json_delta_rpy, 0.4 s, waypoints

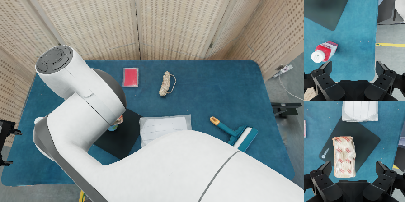R 393 184 294, 1 1 -100, -99 -13 -1, 85. L 269 460 298, 0 0 -100, -100 -1 0, 85. Camera 209 5 860, 40 1 -92, 3 -100 0

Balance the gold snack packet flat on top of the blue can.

{"right": {"position": {"x": 0.9, "y": 2.1, "z": 1.0}, "rotation": {"roll": 0.0, "pitch": 0.1, "yaw": 0.0}}, "left": {"position": {"x": 0.2, "y": 0.0, "z": 0.1}}}
